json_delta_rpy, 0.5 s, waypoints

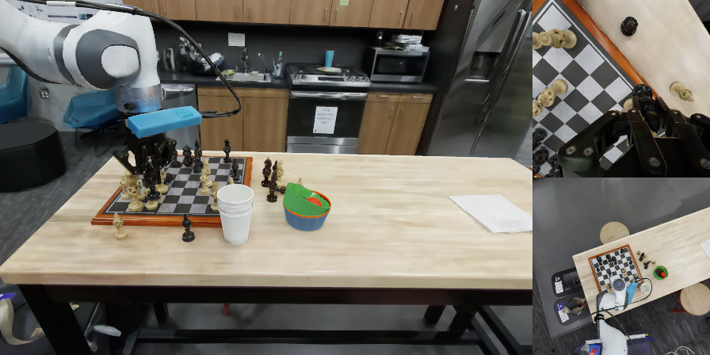R 446 -92 124, -3 1 -100, -86 51 3, 25. Camera -68 -456 467, 85 16 -49, 21 -98 3

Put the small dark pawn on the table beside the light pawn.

{"arm": {"position": {"x": -52.4, "y": 5.9, "z": -47.9}, "rotation": {"roll": -0.5, "pitch": -1.8, "yaw": -5.9}, "grip": 0.00}}
